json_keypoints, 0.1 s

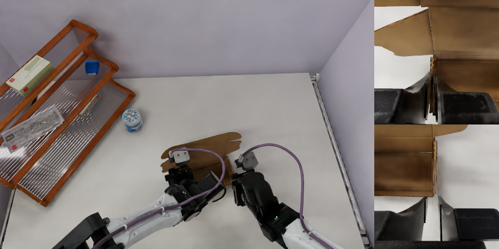R 286 -166 50, 72 20 -66, 26 -96 -1, 21. L 309 20 44, 73 19 -66, 25 -97 -1, 8. Camera 58 13 918, 46 -3 -89, -4 -100 1
{"right": {"points": [199.3, -190.6, 129.1, 280.5, -146.5, 49.9, 291.3, -185.9, 49.5]}, "left": {"points": [222.0, -3.6, 122.9, 312.9, 6.3, 44.0, 306.0, 33.2, 44.3]}}

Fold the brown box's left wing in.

{"right": {"points": [199.2, -190.6, 129.3, 280.8, -146.0, 50.6, 291.5, -186.1, 50.0]}, "left": {"points": [221.6, -4.3, 119.4, 311.0, 10.1, 40.0, 306.0, 29.4, 40.4]}}
